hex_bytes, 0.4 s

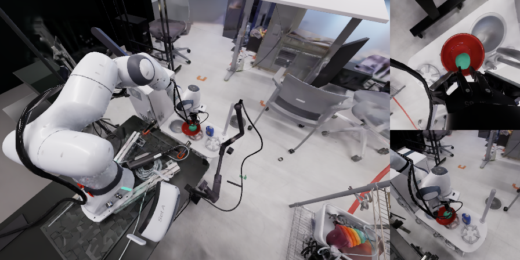R -3 907 690, 0 100 1, -45 -1 89, 29. Camera 1035, 1 83 56, 100 -1 0

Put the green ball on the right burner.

82981381C813816660186
